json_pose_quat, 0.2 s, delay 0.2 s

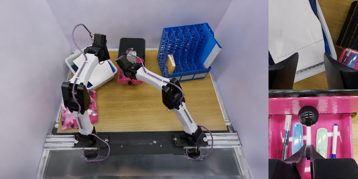R 457 65 121, 78 -4 -62, -7 -100 -2, 9. L 488 251 216, 69 19 -70, 29 -96 2, 52. Camera -170 42 962, 49 0 -87, -1 -100 0
{"right": {"position": [0.457, 0.065, 0.121], "rotation": [0.005, 0.900, -0.035, 0.435], "gripper": 0.009}, "left": {"position": [0.488, 0.251, 0.216], "rotation": [0.046, -0.911, -0.138, -0.386], "gripper": 0.052}}

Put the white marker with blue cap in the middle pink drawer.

{"right": {"position": [0.459, 0.063, 0.105], "rotation": [0.014, 0.892, -0.031, 0.450], "gripper": 0.020}, "left": {"rotation": [0.047, -0.911, -0.138, -0.387]}}
